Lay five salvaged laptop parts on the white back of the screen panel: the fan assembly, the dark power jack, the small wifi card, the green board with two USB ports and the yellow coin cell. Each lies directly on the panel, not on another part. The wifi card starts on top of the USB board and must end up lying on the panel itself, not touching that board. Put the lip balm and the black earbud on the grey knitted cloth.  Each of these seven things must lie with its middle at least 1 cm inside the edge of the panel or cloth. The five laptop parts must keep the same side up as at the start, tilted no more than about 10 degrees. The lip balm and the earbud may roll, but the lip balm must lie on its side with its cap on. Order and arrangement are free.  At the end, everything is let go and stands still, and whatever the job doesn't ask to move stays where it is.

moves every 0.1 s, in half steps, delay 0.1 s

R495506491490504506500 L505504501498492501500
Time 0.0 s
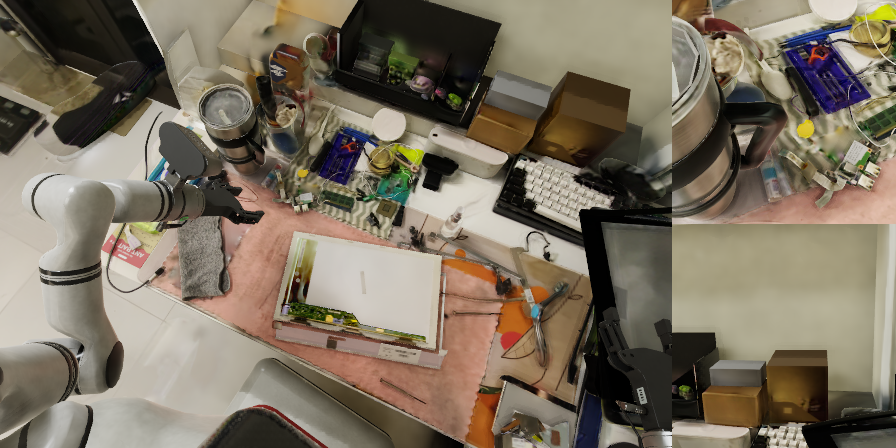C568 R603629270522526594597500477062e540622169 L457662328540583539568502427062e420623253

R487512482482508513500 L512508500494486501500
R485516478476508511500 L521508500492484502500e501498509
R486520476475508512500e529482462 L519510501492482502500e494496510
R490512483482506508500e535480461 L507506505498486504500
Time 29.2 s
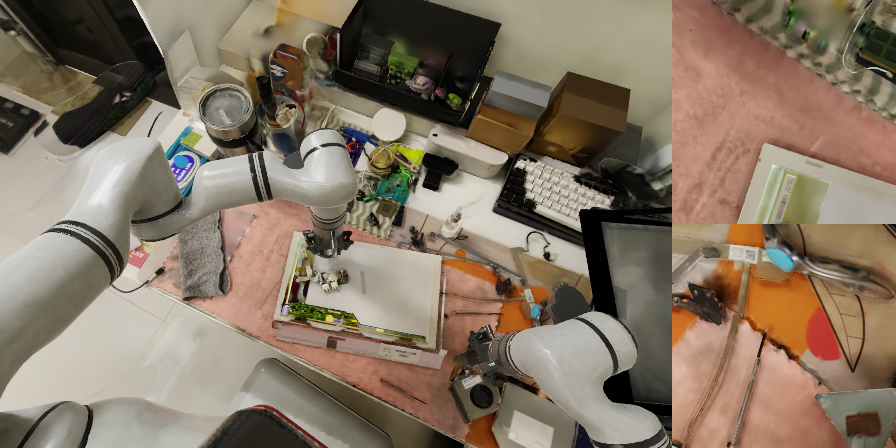C568 R564677259506600502532500405026e576599209 L497680309500600500599500514027e446594297

R480502521500486500490 L497504506500502500490
R480502521500486500490e482506522 L494504506
R478502522500484500490e482506522 L496504505500502500490
R486502512499492498490 L498504504
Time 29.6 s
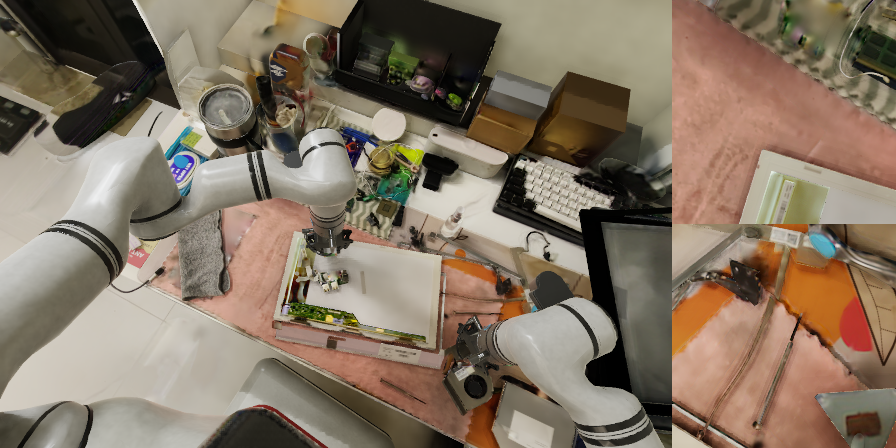C568 R559677264506600503542501409026e574599212 L496680310500600500599500512027e445594297

R488502511499492498490 L498504504
R484502516500488500490 L496504505498502501490
R480502521500486500490 L498504504
R480502521500484500490 L500502504500502500490
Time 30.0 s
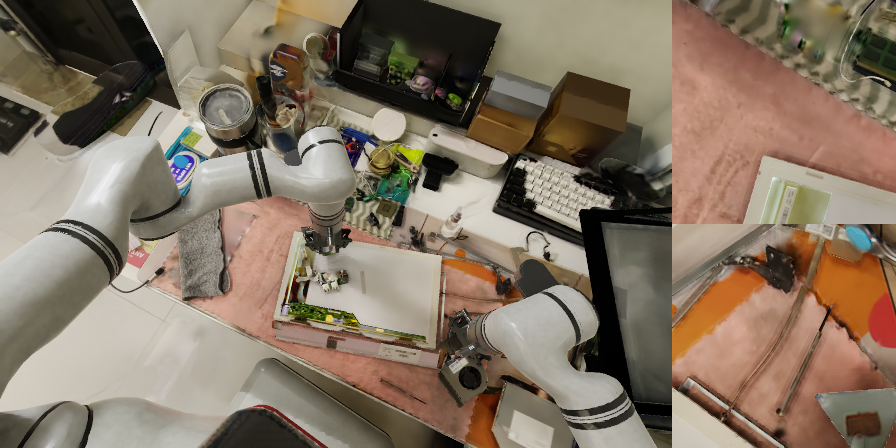C568 R556678267506600504549500413026e572599216 L495681311500600500599500511027e445594297

R480502521500484500490 L500502504
R486502512500492500490
R486502512500492500490 L499502503
R484502516500488500490 L499504503500502500490
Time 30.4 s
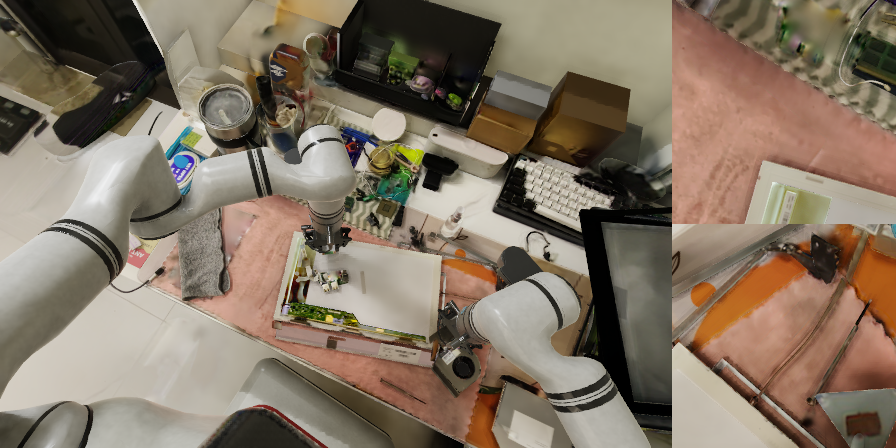C568 R553678270505600504556500417026e570598220 L495681312500600500599500510027e446594297

R478502522500484500490 L499504503
R479502519499484498490 L499502503500502500490
R479502519500486500490 L499504503
R486502512500492500490
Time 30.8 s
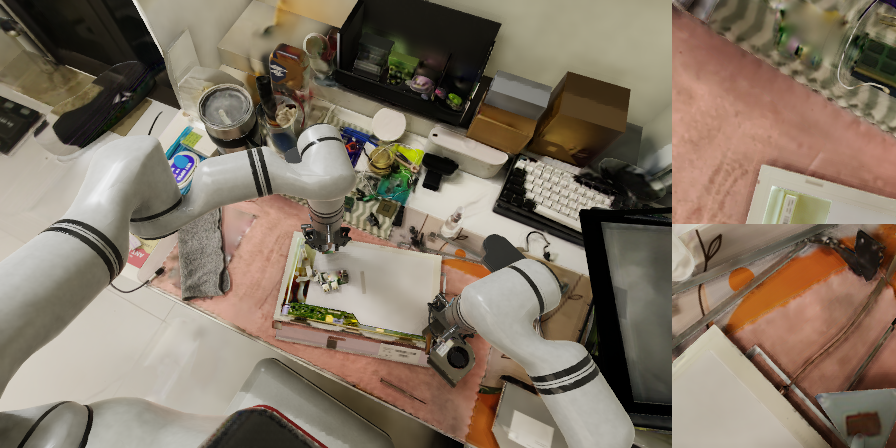C568 R549678275505600505565500424026e567597223 L495682312500600500600500509027e446594297

R487502514500492500490 L499502503500502500490
R482502517500486500490 L499504503
R478500522500486500490 L499504503502502499490
R480502521499486498490
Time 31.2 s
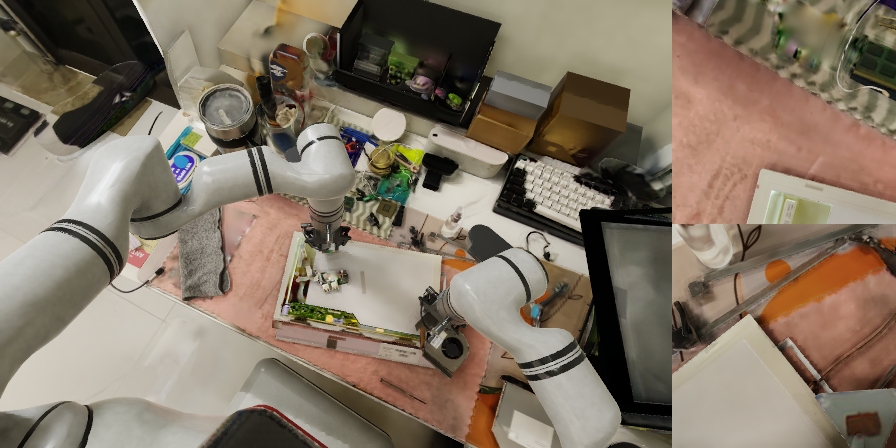C568 R546679278504600505571500430026e565596227 L496682313500600500600500507027e446594297

R480502521500486500490 L497504502500502500490
R485502511500490500490 L495504503
R486502512500490500490 L497506502
R484502516500488500490 L498506501
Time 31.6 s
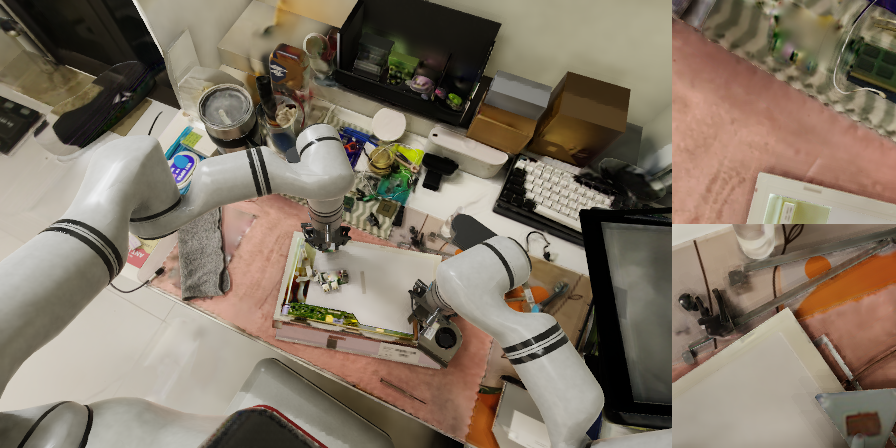C568 R543679282504600505577500436026e561594230 L495682313500600500600499507027e445594297

R478500522500486500490 L498506501
R480502521500486500490 L498506501
R478502522500486500490 L498506501
R486500512500492500490 L500504500
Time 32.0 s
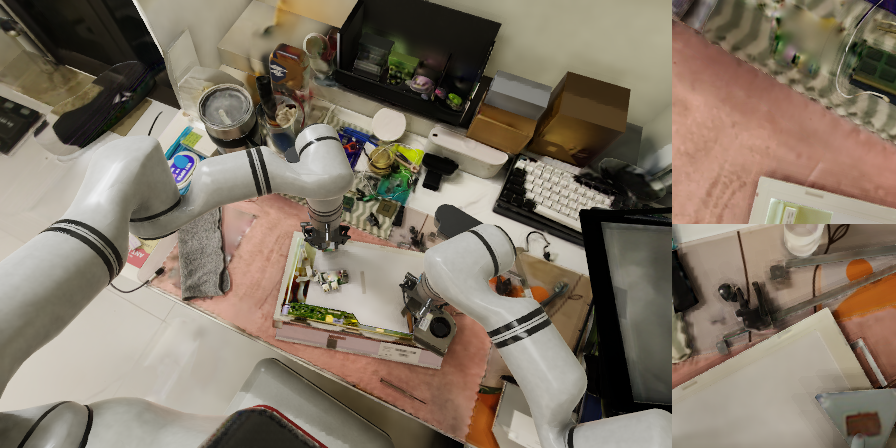C568 R539679286504600505583500444026e558593233 L495683314500600500600499507027e445594297

R485500513500492500490 L500504500
R486502515500488500490 L500506500
R481500520502488499490e486480520 L500506500
R484500516500490500490e486480520 L500506500
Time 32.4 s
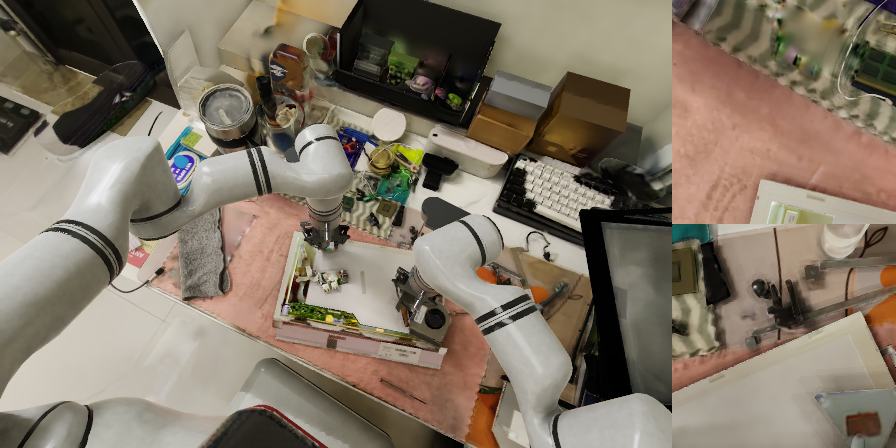C568 R535680289503600506587500451026e554591236 L495684314501600500600499507027e445594297

R488498516500490500490 L500506500
R490500515500492500490 L499504498
R489502509 L499504498
R491502508502494499490 L499506498
